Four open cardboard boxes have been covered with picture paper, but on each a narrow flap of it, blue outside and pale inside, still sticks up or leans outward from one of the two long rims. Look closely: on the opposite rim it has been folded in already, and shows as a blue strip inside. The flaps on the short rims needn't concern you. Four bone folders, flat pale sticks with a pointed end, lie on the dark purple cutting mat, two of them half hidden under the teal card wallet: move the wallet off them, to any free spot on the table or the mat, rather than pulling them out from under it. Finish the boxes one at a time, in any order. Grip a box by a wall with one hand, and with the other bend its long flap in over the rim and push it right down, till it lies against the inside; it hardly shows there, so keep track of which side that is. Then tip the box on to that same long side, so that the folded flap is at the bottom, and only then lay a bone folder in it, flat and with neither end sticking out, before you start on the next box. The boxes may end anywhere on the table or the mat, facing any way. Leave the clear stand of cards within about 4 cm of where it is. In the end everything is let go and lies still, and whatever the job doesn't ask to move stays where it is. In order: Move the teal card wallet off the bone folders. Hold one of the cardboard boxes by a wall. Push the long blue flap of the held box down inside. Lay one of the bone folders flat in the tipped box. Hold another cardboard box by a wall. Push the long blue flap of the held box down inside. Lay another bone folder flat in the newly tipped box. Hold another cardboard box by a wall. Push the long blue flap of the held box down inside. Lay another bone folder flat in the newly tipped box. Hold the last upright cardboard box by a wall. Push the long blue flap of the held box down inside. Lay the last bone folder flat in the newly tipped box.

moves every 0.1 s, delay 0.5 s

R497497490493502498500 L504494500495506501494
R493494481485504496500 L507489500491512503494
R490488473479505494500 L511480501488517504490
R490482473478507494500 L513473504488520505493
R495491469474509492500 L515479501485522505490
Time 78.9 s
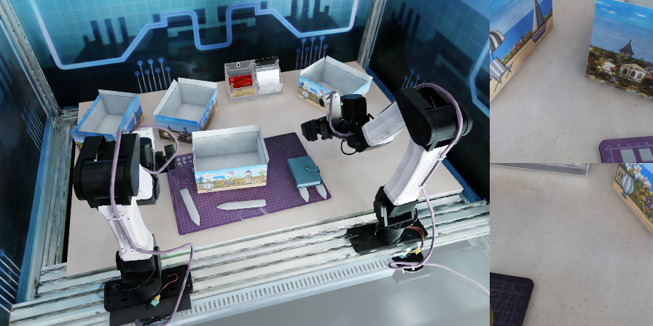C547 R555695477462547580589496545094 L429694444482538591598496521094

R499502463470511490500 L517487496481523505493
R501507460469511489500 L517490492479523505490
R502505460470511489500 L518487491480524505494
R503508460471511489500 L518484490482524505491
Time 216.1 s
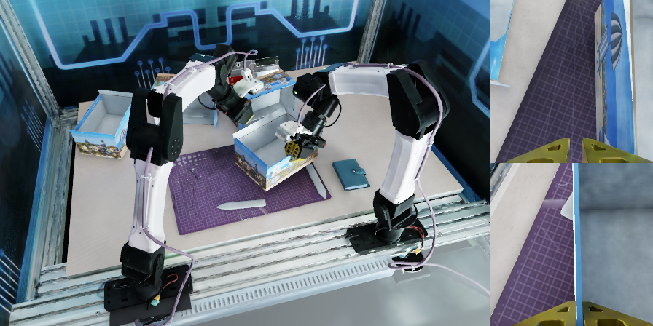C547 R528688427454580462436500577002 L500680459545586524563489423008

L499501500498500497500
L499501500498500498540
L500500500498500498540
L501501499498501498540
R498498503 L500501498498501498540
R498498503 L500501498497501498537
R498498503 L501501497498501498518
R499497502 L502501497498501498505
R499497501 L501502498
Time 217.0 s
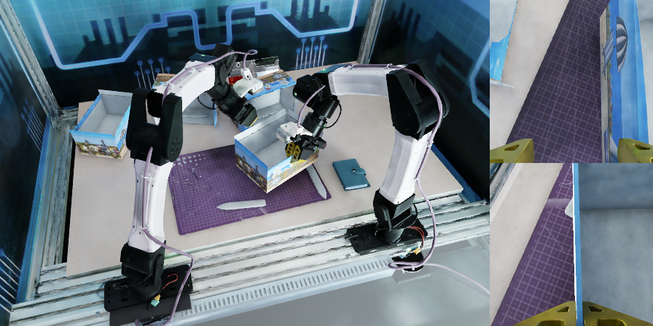C547 R529689426455580461436502577002 L499680460545586525563489423051

R499497501 L500502498
R499498501 L499502499
R499498501 L504502497499500500494
R499498501 L509502495499500501494
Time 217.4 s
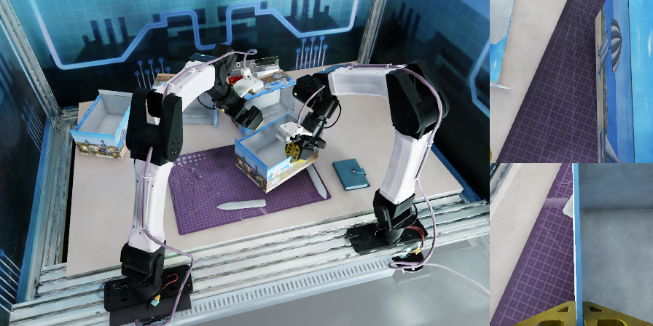C547 R529689426454580461436501577002 L500679460546585524563488423093

R499498501 L513501494499500501488
R499498501 L514501494499499501488
R499498501 L514501494500499501488
R499498501 L509501497500498501488
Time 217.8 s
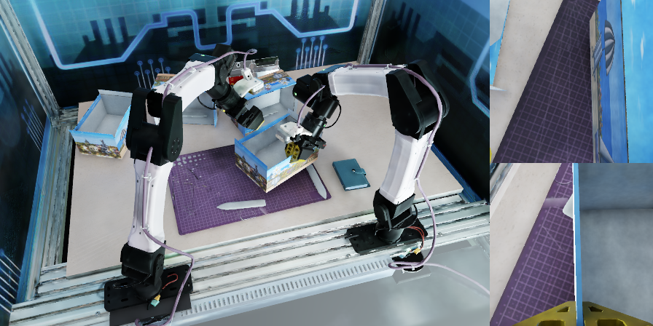C547 R529689426454580461436501577002 L501679459547585523562487423092

R500498501 L506501499501498501488
R500498501 L505501500501498501488
R500498501 L507501499501498502488
R500498501 L509500498502499502488
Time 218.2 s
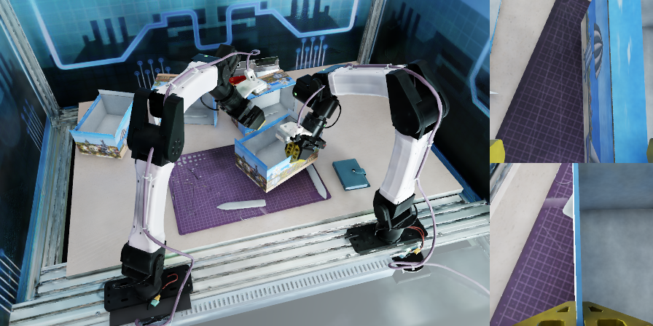C547 R529689426454580461436501577002 L503679457548585522561485423076

L507500499502499502488
L504500501502498502488
L500500503503498502488
L499500504503498502488
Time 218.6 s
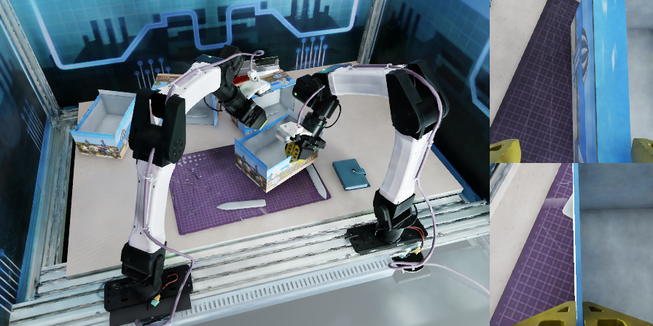C547 R528689426454580461436501577002 L506679456548585521562484423059

L499500504503498502490
L499501504503498502494
L500500504503498502500
L500498504503499501500
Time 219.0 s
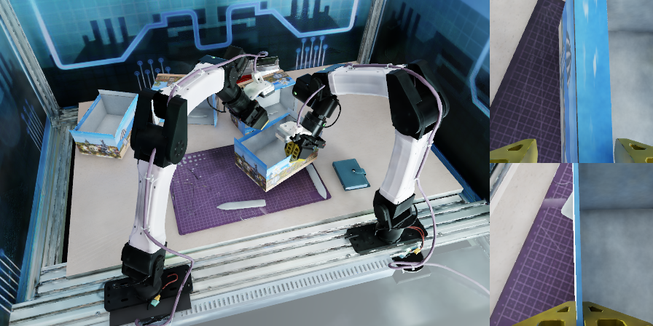C547 R528688427454580462436500577002 L508679455549585520561483423041

L501496504
L500496503
L500497501
L500497500
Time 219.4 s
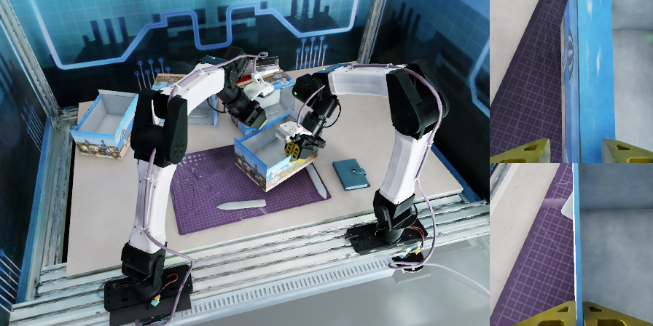C547 R528688427454580462436500577002 L508680455548585520562484423029

hold
hold
hold
hold
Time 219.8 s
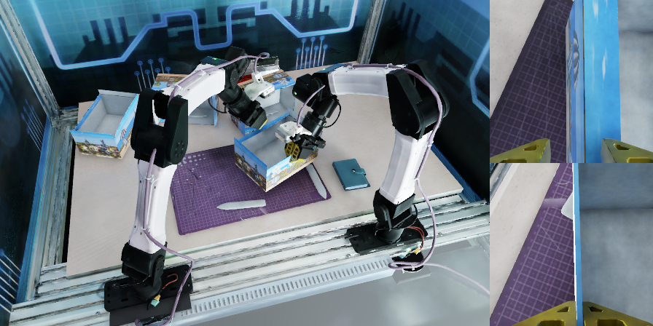C547 R528688427454580462436500577002 L508680456547585522563486423029

L500504500
L500506500
L500511500
L500513500
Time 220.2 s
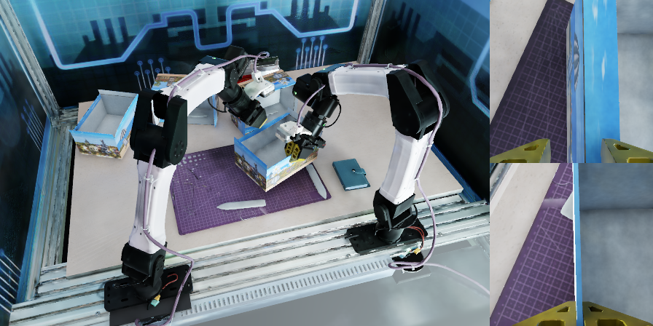C547 R528688427454580462436500577002 L508679456547585523563486423029

L500515500
L500516500
L500515500
L501515499498500501494
L503514498498500501494
L505513497499500501492
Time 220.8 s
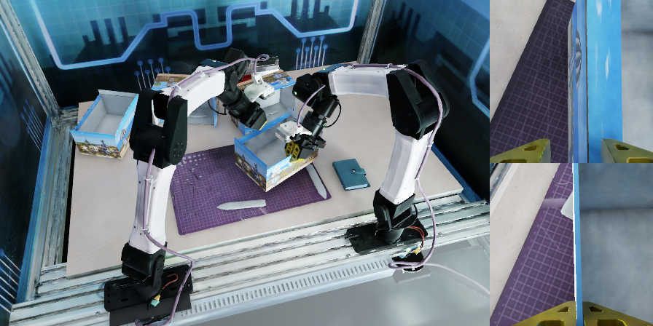C547 R528688427454580462436500577002 L508681456547585524563487423029

L505514497499500501495
L503511498499499501488
L502506501500499500490
L500504502500499500492
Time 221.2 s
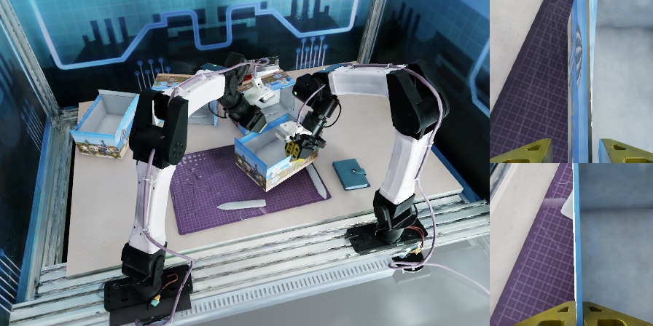C547 R528688427454580462437500577002 L508684456548585524562486423025

L500504502
L499504503
L499504503
L499504503
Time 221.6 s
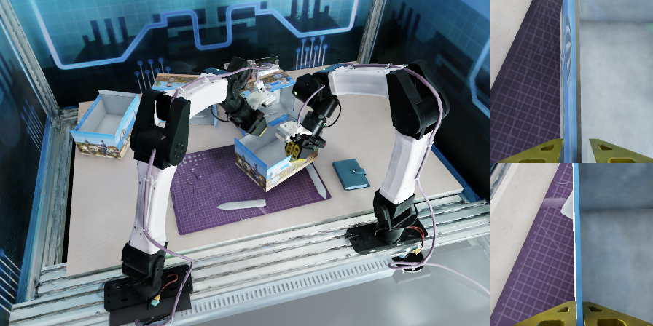C547 R528688427454580462436500577002 L509686454547585523562486423012

L499503503500499500515
L499503503500499500515
L499503501500500501509
L499504499
L499505498
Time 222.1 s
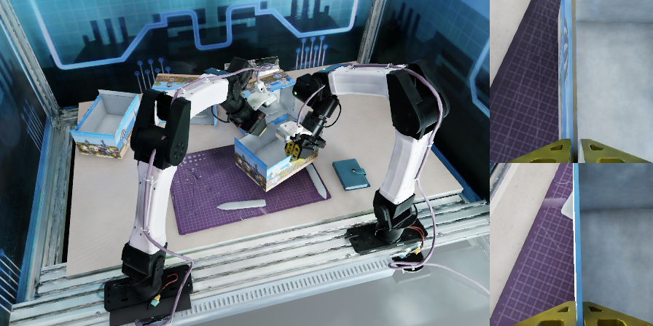C547 R528688427454580462436500577002 L510686454547585523562486423006

L499504498
L499504498
L499504498
L499504498
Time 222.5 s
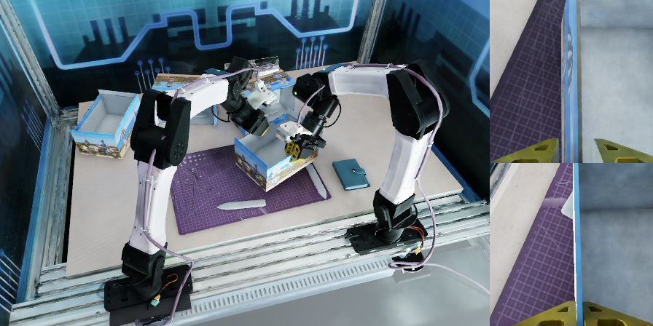C547 R528688427454580462436500577002 L510686455548585524563487423020

L499504498
L499504498
L499504498
L499504498
L500503498
L500503499
L500502500
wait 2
L501498501
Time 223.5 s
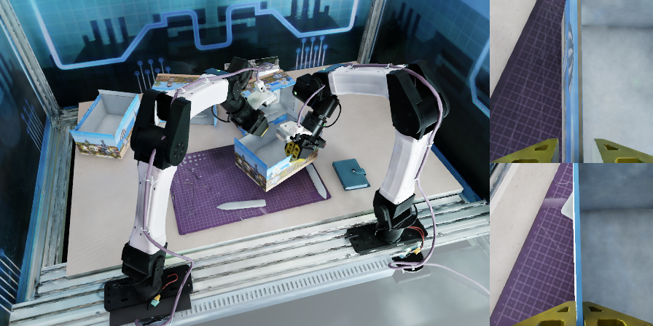C547 R528688427454580462436500577002 L510686455547585524563487423020

L501498501
L501498501
L500498501
L500498501
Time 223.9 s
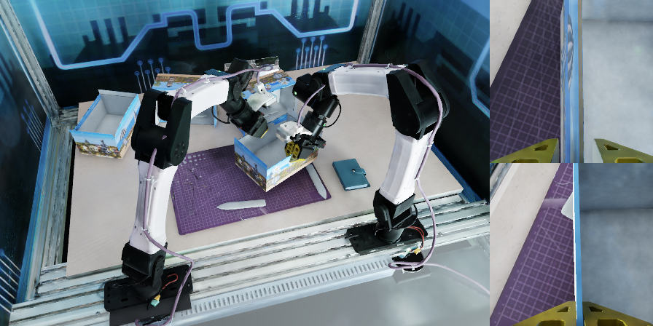C547 R528688427454580462436500577002 L509687454547586523563486423020

L500498501
L500483501
L500468501
L500458502
L499454500500500499508
L496458495498500500508
L495464492496500501505
L482480498495500502500
L468497505494500502500
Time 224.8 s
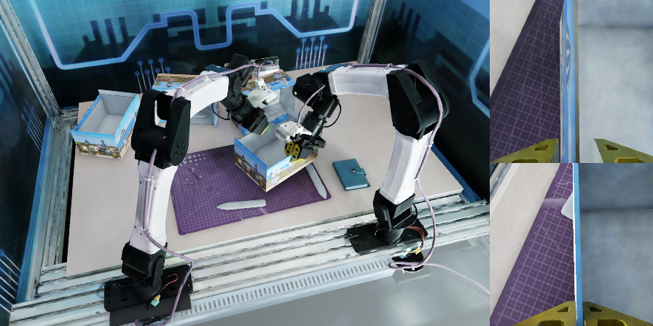C547 R528688427454580462436500577002 L510682455547585524563487423020

L461508508493500502500
R500495500497504499500 L457509506495497500500
R500490500494509497500 L460503501499496498500
R500486500492513496500 L463499496501495497500
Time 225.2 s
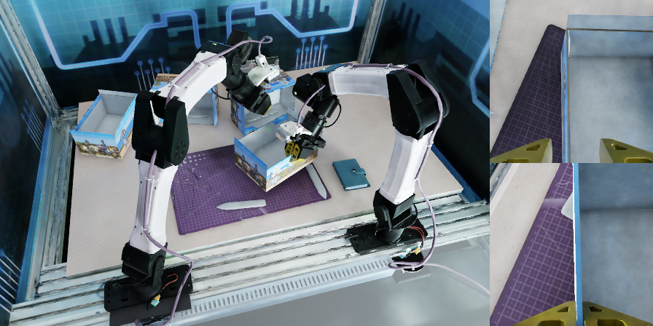C547 R528688427454580462436500577002 L510666457548583527562489422027

R501484501491515495500 L462489497505494496500
R502484501490516495500 L461475503510493495500
R503485501489517494500 L461471506513493495500
R504485503489517494500 L461475506512492495506
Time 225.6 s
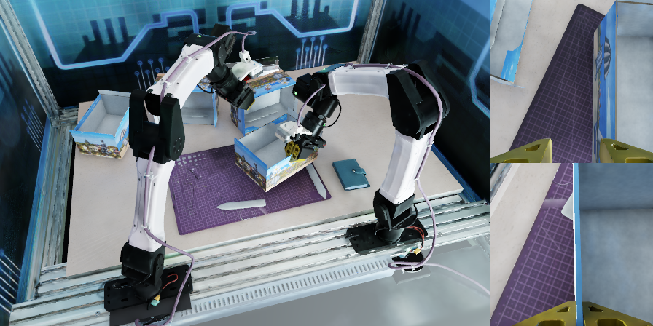C547 R528688427454580462437501578002 L497668461543587526566489426027

R505485504489518495500 L461480505511492496506
R505485506489518495500 L462483505510493496500
R506486507489518496500 L460482505511493496500
R506486507489518496500 L460481505511493496500
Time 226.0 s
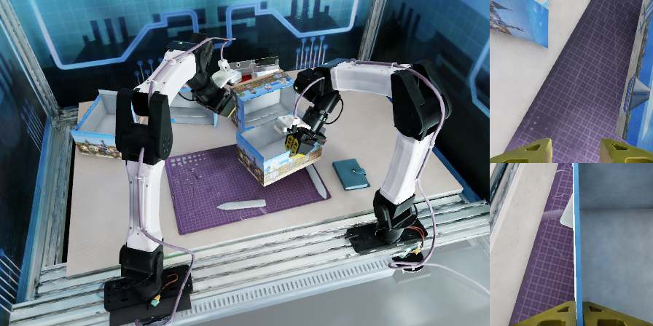C547 R528683427452579462447509584002 L483672460539588527573488432027

R507487508489517497500 L461480504511493496500
R507487509489517497500 L462479505512493496500
R507487510489517497500 L462480504512493497500
R507489510489517498500 L463481504511493497500
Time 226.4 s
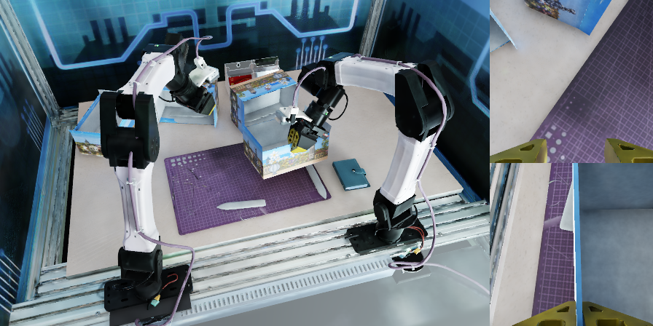C547 R529679428449578462462519590002 L468671461536587535579491440032

R509490511489517498500 L462480505511493497505
R510491512489517499500 L462481505512493497505
R509490514489517499500 L462481504512494497500
R510491515489517500500 L462481503512494498500
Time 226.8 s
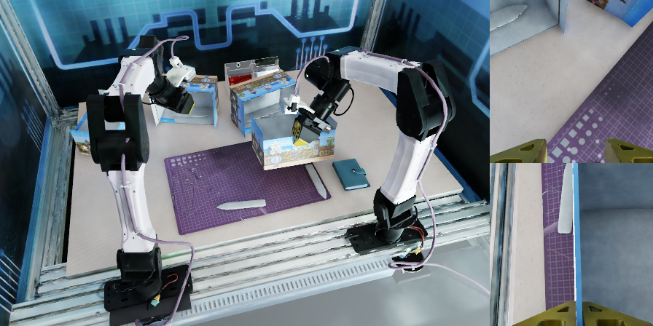C547 R531675431445576464478529593002 L453671462532585542586493449032

R510492516489517500500 L462479504512494498500
R511494516488517500500 L463480504512494498500
R511495518488517501500 L463481505512494498500
R510496519488517501500 L462482505511493499500
